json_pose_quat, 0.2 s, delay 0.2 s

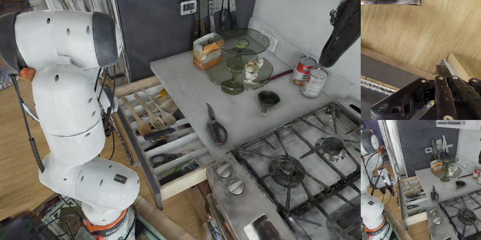R 240 319 -91, 5 0 -100, 1 100 0, 0. Camera -89 -359 779, 52 41 -75, 62 -78 0
{"arm": {"position": [0.240, 0.319, -0.091], "rotation": [0.023, 0.005, 1.000, 0.001], "gripper": 0.000}}

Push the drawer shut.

{"arm": {"position": [0.240, 0.318, -0.089], "rotation": [0.026, 0.003, 1.000, 0.000]}}
